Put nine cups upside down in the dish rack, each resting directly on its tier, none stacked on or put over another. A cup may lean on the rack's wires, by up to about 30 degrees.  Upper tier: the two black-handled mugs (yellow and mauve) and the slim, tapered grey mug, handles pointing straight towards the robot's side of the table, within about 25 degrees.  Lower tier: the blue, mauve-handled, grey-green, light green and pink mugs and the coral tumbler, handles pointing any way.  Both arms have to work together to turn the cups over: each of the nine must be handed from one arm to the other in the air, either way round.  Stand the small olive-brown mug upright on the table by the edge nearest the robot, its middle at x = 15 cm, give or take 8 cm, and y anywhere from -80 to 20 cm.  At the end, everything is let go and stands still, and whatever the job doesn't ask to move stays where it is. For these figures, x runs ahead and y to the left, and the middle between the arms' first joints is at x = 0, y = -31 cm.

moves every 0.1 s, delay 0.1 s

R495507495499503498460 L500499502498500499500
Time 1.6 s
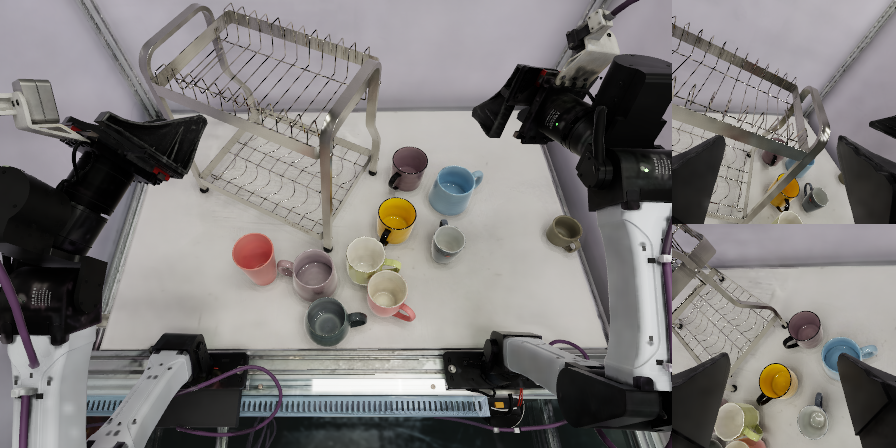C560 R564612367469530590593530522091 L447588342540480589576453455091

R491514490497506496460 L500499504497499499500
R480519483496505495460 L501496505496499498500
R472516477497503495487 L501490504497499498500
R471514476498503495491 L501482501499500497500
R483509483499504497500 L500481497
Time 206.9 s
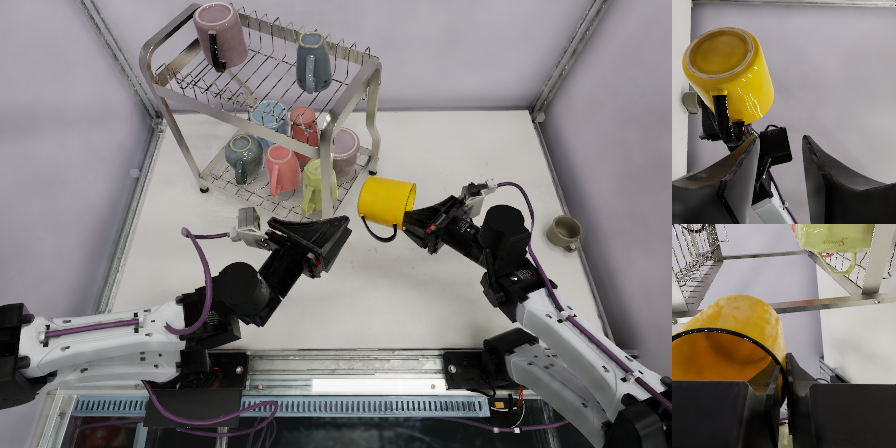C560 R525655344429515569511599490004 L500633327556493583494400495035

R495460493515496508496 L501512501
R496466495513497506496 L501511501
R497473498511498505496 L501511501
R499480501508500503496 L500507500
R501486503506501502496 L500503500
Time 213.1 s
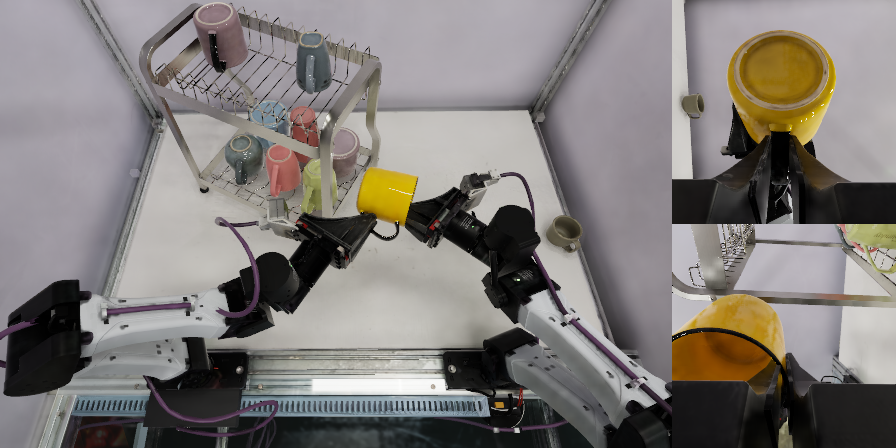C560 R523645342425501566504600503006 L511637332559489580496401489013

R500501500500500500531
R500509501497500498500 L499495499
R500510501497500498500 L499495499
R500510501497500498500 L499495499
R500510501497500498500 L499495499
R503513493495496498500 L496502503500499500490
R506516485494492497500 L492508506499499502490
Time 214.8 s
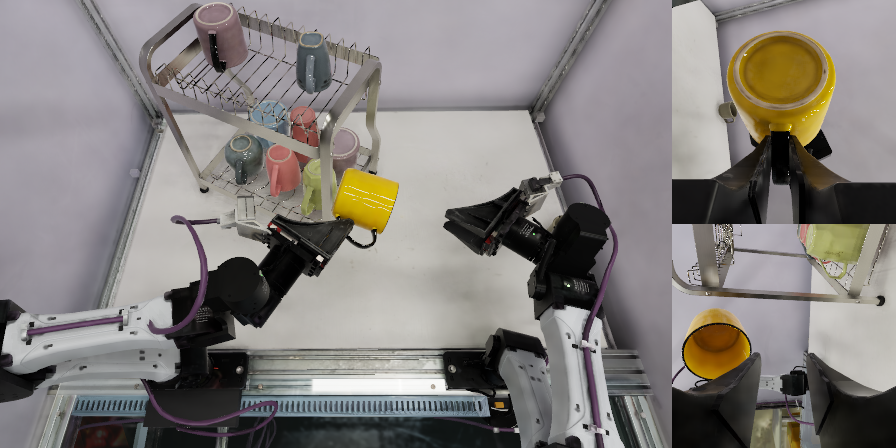C560 R549647339429514569521598502039 L500627325555496583520404483013

R526531494488496483500 L472471493506492515490
R522525493489496485500 L475476494505493515490
R525524495490497484500 L472472496506493515490
R526527495489498483500 L470470499506493516490
R522523495490498485500 L474477500505494515490
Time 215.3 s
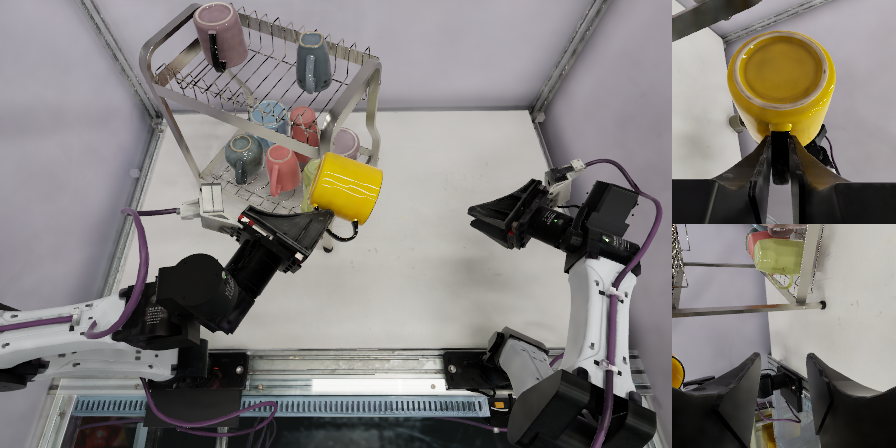C560 R562654343436535568541591492039 L493613321551497586533408477013

R527524498489498484500 L472475503506494515490
R529526498488499483500 L471476505506494516490
R525522497489499486500 L476482505505495515490
R528523497489499484500 L475479508506495516490
R529524497488499483500 L475480512506495517490
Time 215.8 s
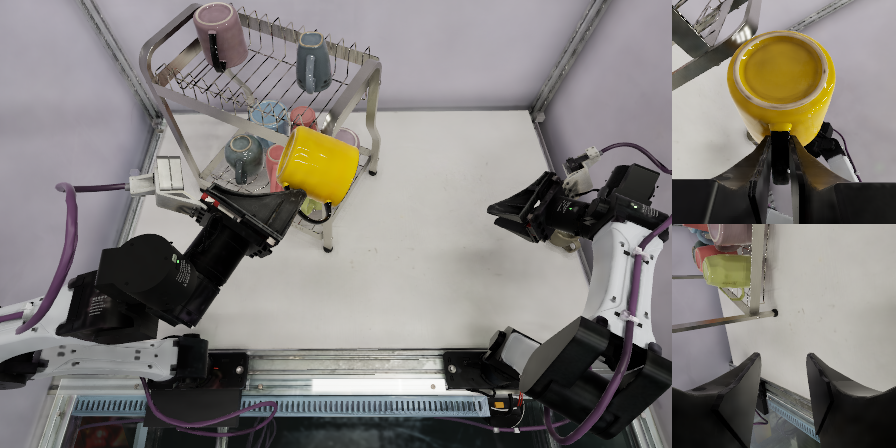C560 R575659347447553566559579484039 L484601322547496588545415472013

R525521496489499486500 L480487511505496516490
R528523497489500485500 L481485512505498516490
R530523497488500483500 L484486514506499517490
R525519497489500486500 L488491512504500516490
R529521498488500485500 L486486515505500515490
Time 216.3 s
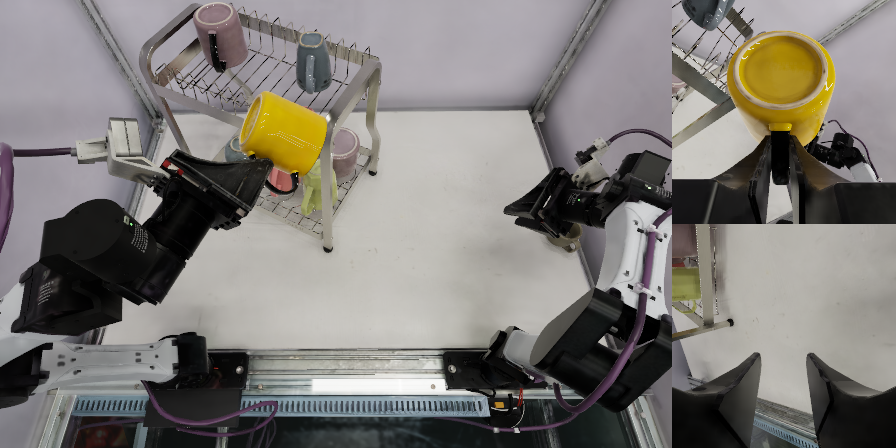C560 R587665350461568562574563477039 L473592328540496592559424471013

R531523498488500483500 L487487517506501516490
R526520497489500486500 L492491515505502514490
R528520498489500485500 L489490519505501514490
R530520499490500484500 L489488519506502514490
R528518500491499485500 L490487518506502512490
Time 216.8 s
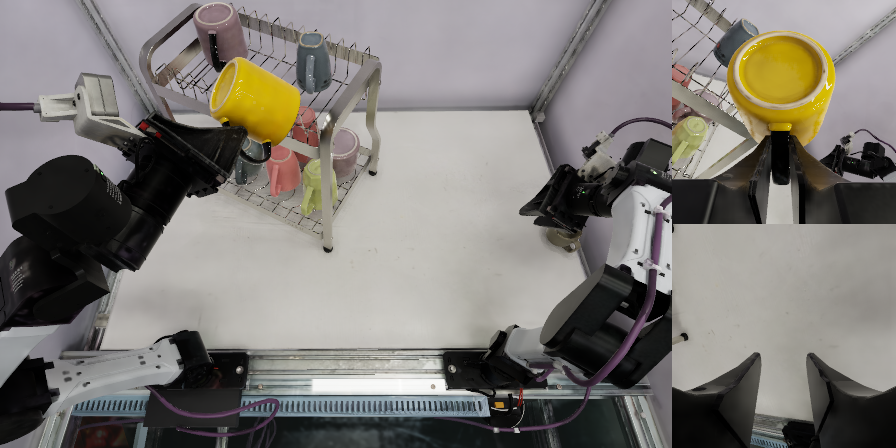C560 R598670352477580556584545470039 L466587336535496594572436471013

R529519501491499485500 L484484521507499511490
R530519502490499484500 L485483520507500511490
R530518503491499484500 L484480522508499511490
R530518504490499483500 L479479527508497511490
R529519503490499483500 L480480526509497511490
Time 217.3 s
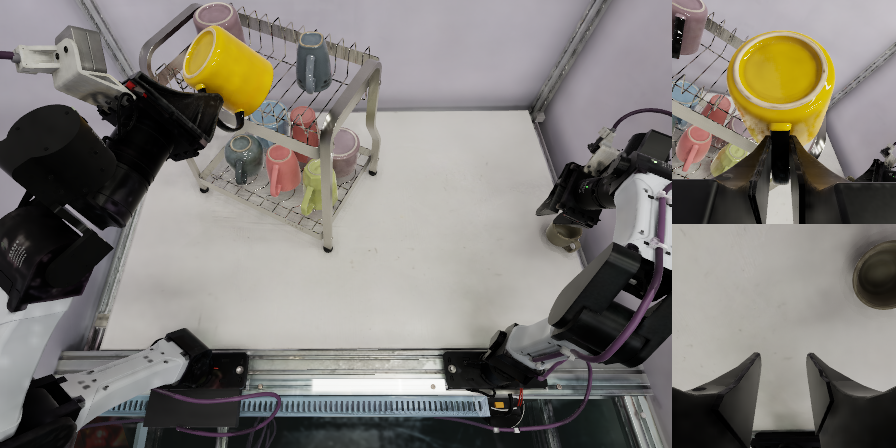C560 R610675355494587549590525466039 L457584348527497596583450475013

R528518503490499484500 L481479526509498511490
R520514501492499488500 L489481516508500508490
R517513500493498490500 L492477513509501506490
R513511499493498491500 L494476510510501505490
R512511500493498492500 L491474511510500504490
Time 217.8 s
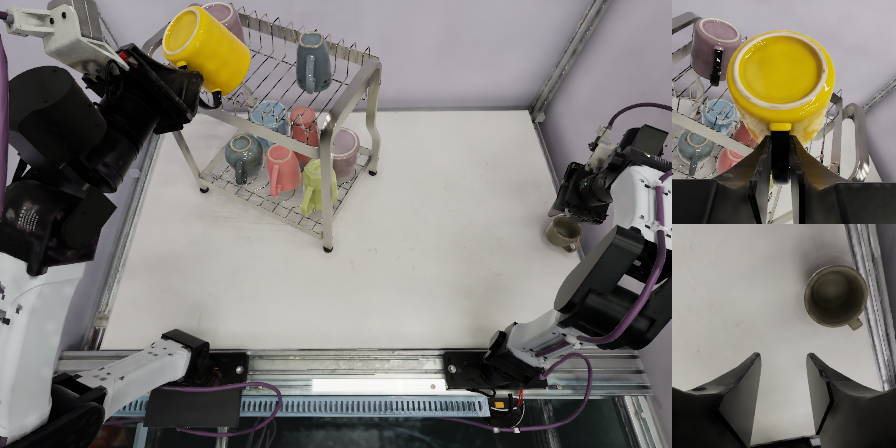C560 R619680357510590543593508464039 L449584358522499598590462479013

R509512500493498493500 L489474511510498503490
R507511499494498494500 L492475509510499502490
R505510498494498496500 L494475506510499501490
R504509497494498496500 L495475505510500501490
R503510496494498497500 L495474505510499501490
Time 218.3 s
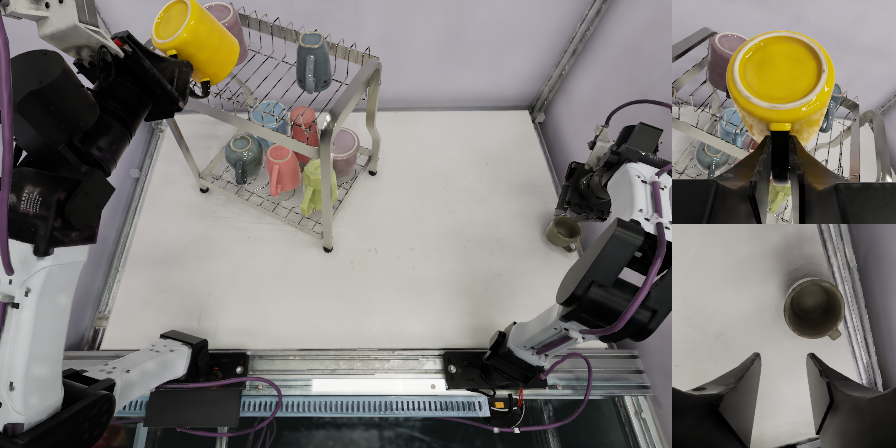C560 R624682359517590541593499463039 L445583363519499598593468481013

R503509497494498497500 L495474505510499501490
R502509497495498497500 L495474505510499500490
R500508497495498498500 L496475502509500500490
R498507496495497500500 L497476500509500499490
R497507495495497501500 L499476498509500499490
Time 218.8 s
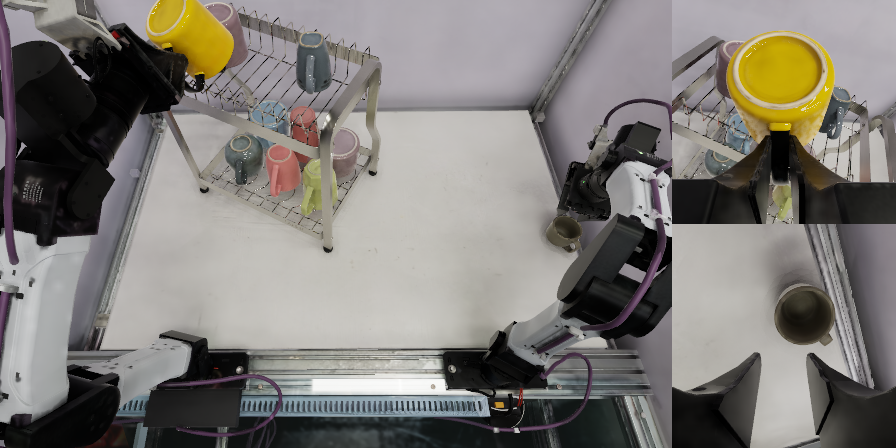C560 R626683360521589539593495463039 L443582365518498598594471482013

R496507495495498501500 L500477498509500498490
R496507494495498501500 L500478498508500498490
R495506494496498501500 L500478498508500498490
R495505494496498501500 L500479498508500498490
R496504494497499501500 L500484498506500498490
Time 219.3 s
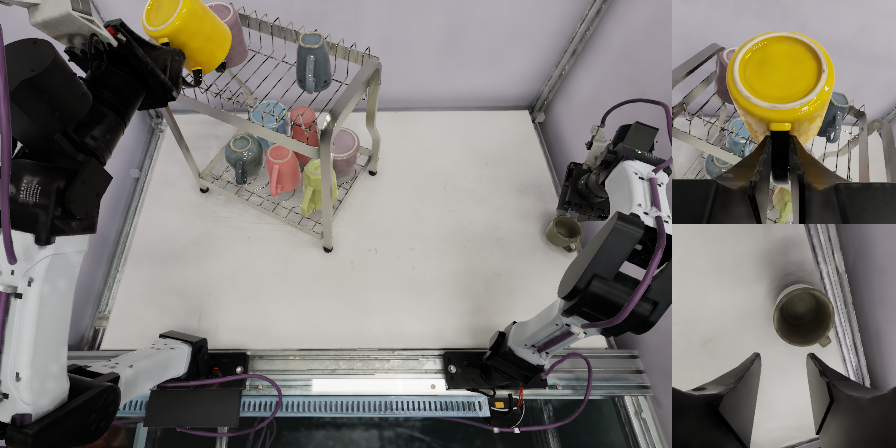C560 R626683360521590538593494465039 L443579365518495598594471481013

R497504495 L500491499504500499490
R498503496 L501497499
R498503497
R499502498 L500503500
R499502499 L499503500
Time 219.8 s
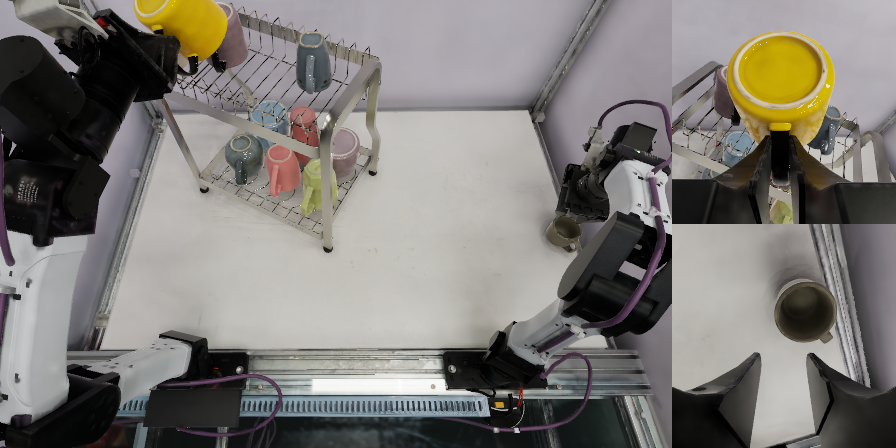C560 R625684359520591537594493466039 L443576365518489598594471480013

R499502499 L499503500
R499502499 L500503500
R499502499 L500503500
R499502499 L499503500
L499503500
L499503500
L500503500
L500503500
R501501505 L501512510494496505490
R501504509502501499500 L502521521489492509490
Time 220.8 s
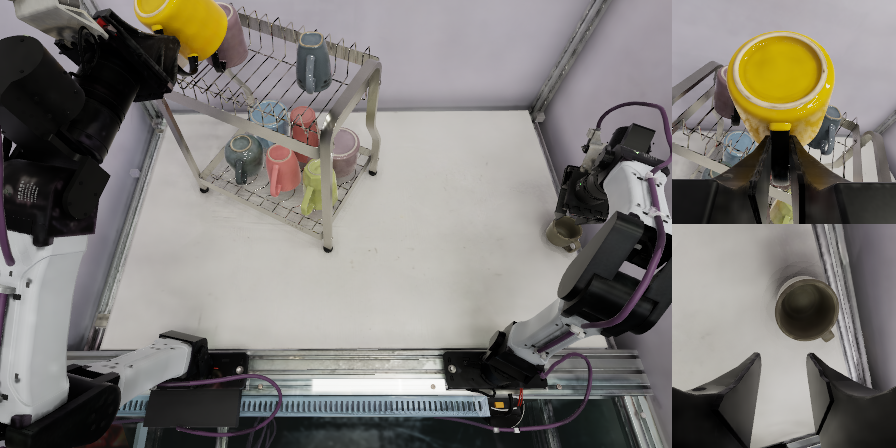C560 R625684358519591536594493466039 L443576365518489598594471480013

R501508511 L510526532486491512490
R502511512503501499500 L516529540484492514490
R502512511503501499500 L518531540484493514490
R503514510503502499500 L517528537485493514490
R504514510503502499500 L515524534487494513490
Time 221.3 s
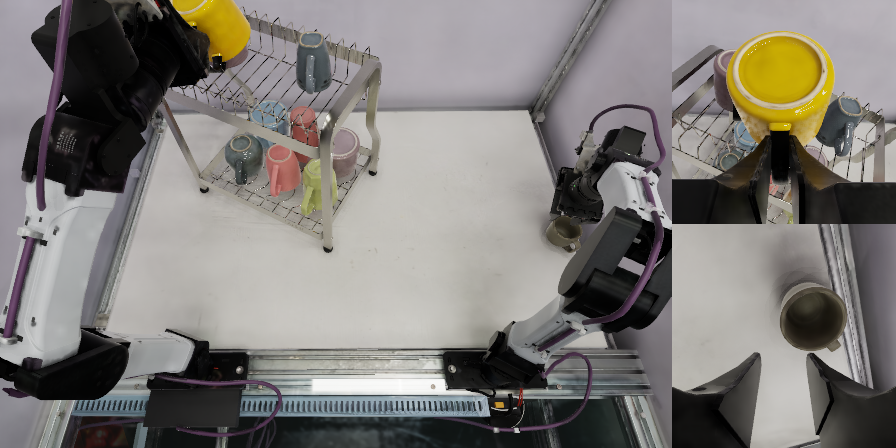C560 R624688360519591536594493467039 L451583377513506599597481488013

R504515510503502499500 L516521533489494512490
R505516510503502500500 L515523533490494512490
R505517509502502500500 L516526533490494512490
R504517509502502500500 L515528532490495511490
R504517508502502500500 L512531530491495510490
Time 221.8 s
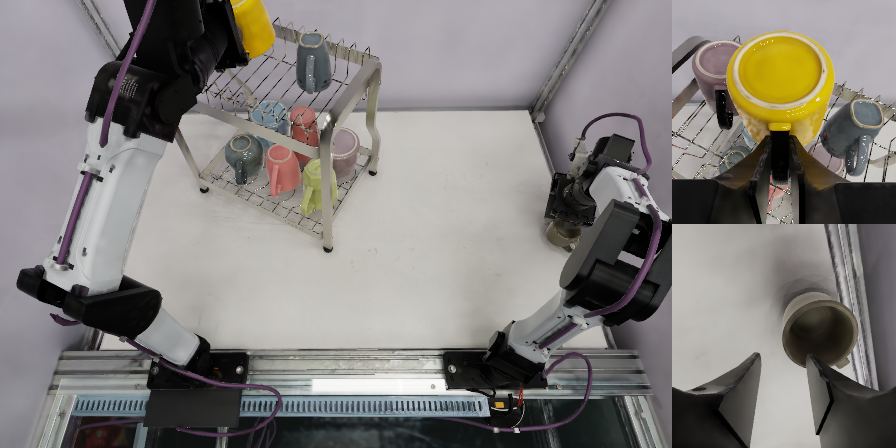C560 R625695361519592535594493468039 L459590391507518598600492494013

R504515507503502499500 L509531526492496509490
R504512507503502499500 L506529520494496508490
R504508507503502499500 L505520515496497506490
R504506508503502499500 L502516509498497504490
R503506507503502500500 L500514505499498503490
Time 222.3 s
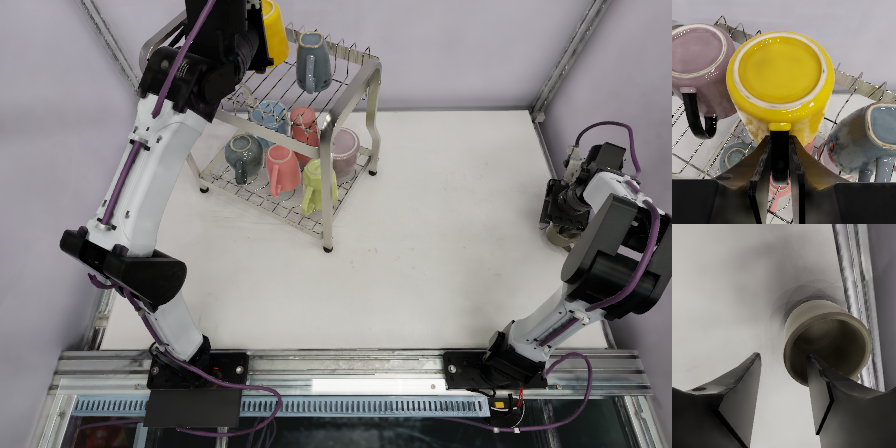C560 R625701361519592535594493467039 L464602400503528596600500497013

R502506506 L499514503500498503490
R502506505 L499515501500498502490
R502505505 L497508498
R502504504 L496498495503499500490
R502504504 L497498496
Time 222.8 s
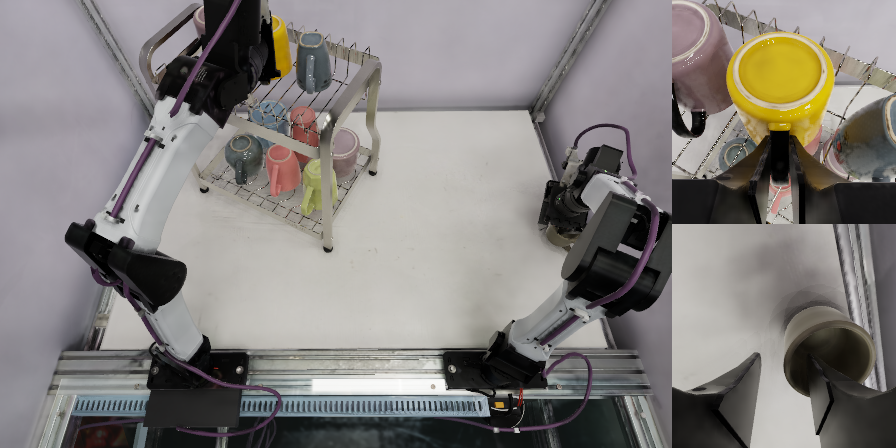C560 R625703362519592535594493467039 L465609403501531595600503498013

R502504504 L497501496
R502503504 L497501496
R502503504 L497501496
R502501504 L498500497
R502501504 L498500497
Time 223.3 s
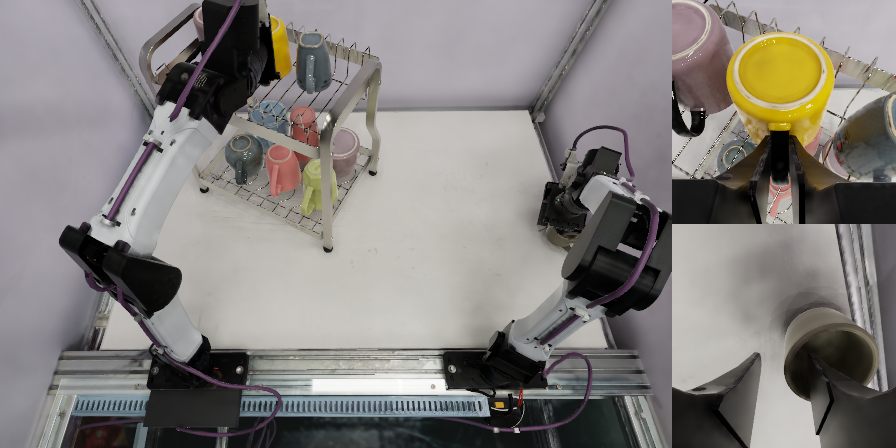C560 R625704362519591536594493467039 L465610402501529596600502498013

R502501504 L498500497
R502501504 L498500497
R502501503 L498500497
R502500502 L498500497
R501499501 L498500497
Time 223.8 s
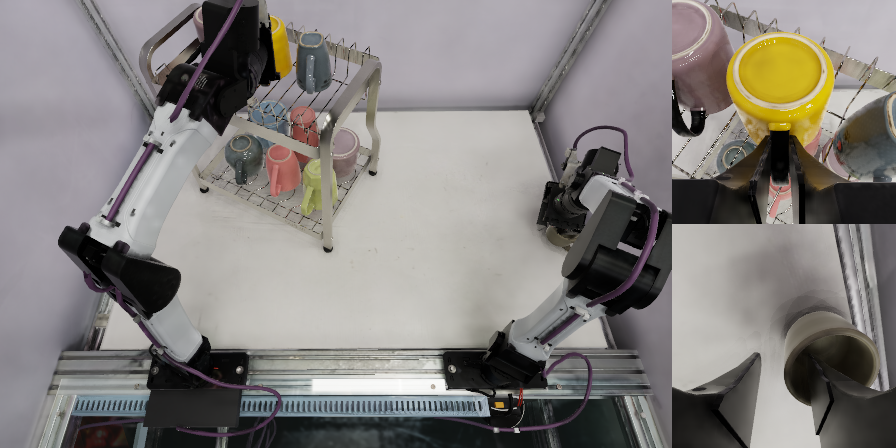C560 R625704362520591536594493466039 L465610402501528596600502498013

L498500497
L498500498
L498500498
L499500498
L499500498
hold
R501499500499500500460 L499500499499500501524
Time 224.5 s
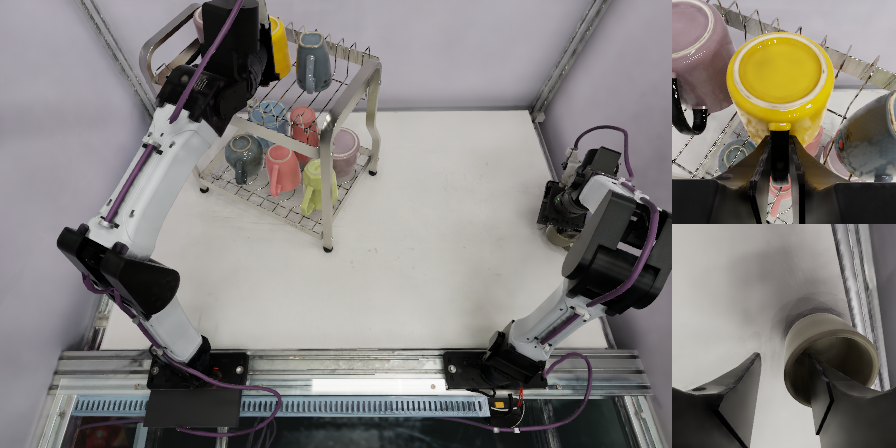C560 R625704363520591537594493466039 L464610402500528596600503499013

R500500500499500500460 L499500499499500500524
R500499500499499500474 L500500500499500500522
R498501499499499501495 L501504501
R499500499499499501495 L502508503
R499500499499499501495 L503510503497500501500
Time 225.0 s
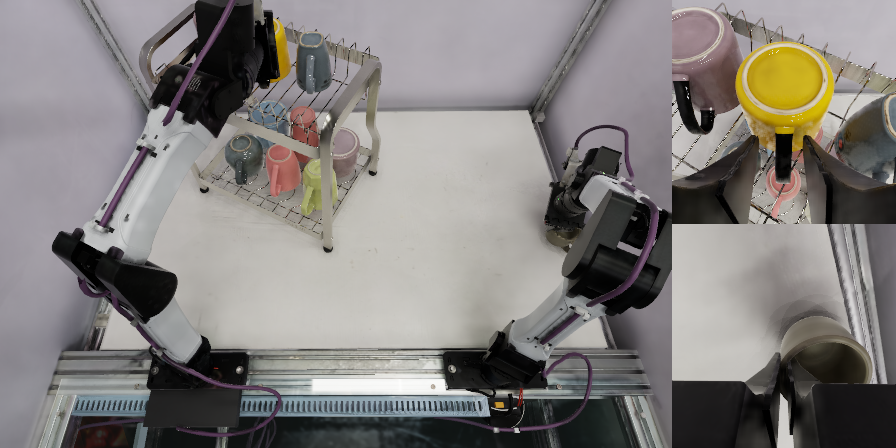C560 R626704363521591537594493465005 L463607401500526597600502499036

L503511503497500501500
R497500496498499501495 L502509493495500502500
R495500494497500502495 L502506482493499503500
R496487495496500502495 L497495467494500503500
R497473497496500503495 L491484457496501501500
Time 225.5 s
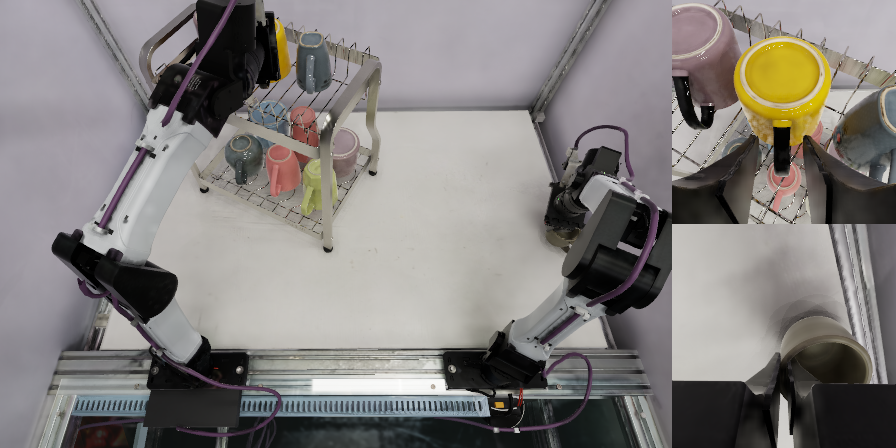C560 R626704362520591535594493465005 L464607399500528596600503499036

R495465491498500501495 L478483453
R493461488503501498495 L468479451500501498500
R490466482504502498495 L469484458
R485470472504503497495 L469500465498502499500
R482477467504503497495 L469514473495502500500
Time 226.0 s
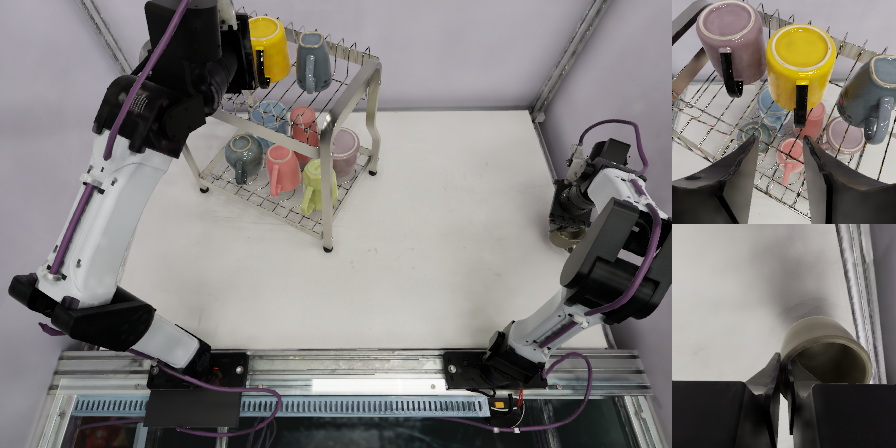C560 R623696358518593532594494465005 L457596382502525597600502498036

R479486461503504498495 L470525477493503501500
R478492459502504498495 L469527476493503502500
R479494462503504498495 L469524474495504501500
R479497462503503497495 L468523474496504501500
R485497473503503497495 L478519481496504501500
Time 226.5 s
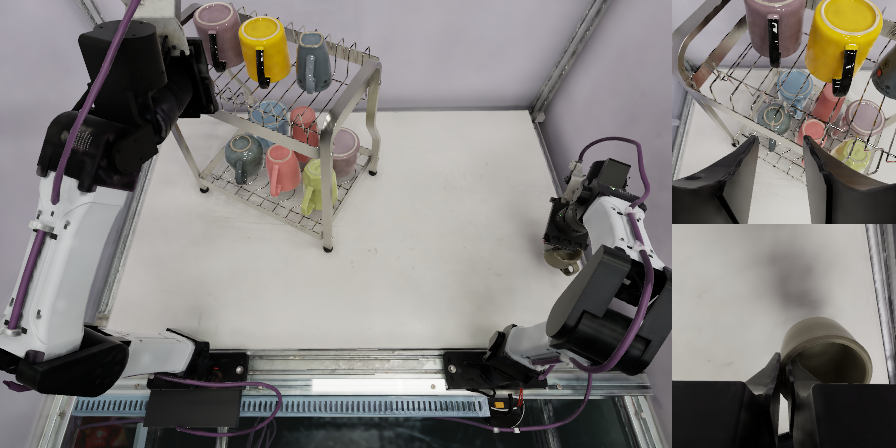C560 R614693343518593533593495463005 L442600372500529596600501499036

R486501473503503497495 L479520484496504501500
R486504473503503496495 L480524485496505501500
R482510466503503496495 L472533483494504501500
R488505476503503496495 L481525486496505501500
R495508488504502496495 L483519486498506500500
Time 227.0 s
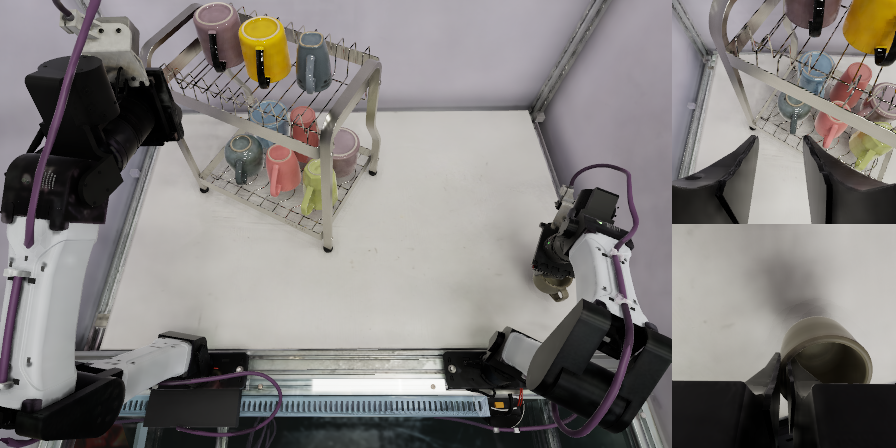C560 R606695329519593533592496461005 L429606364498531595600501502036

R502513498503502496495 L483521486498507500500
R503520501503501496495 L475528485496506500500
R504516503503501496495 L474526486497505500500
R506509507505501495495 L482522488498506500500
R507505509505501495495 L489521492498507500500
